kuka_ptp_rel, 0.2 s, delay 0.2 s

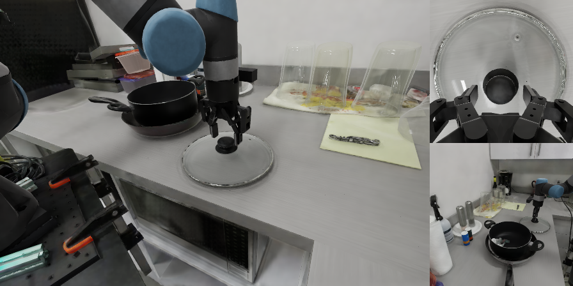R joints -227 -72 126 -144 -90 -37, 416 -248 68, 0 0 -100, -18 -98 0, 64. Camera 0 -468 350, 72 44 -54, 47 -88 -9

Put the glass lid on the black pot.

PTP_REL {A1 0.08, A2 -0.14, A3 -0.14, A4 0.12, A5 0.01, A6 0.07}
GRIP(24.0)
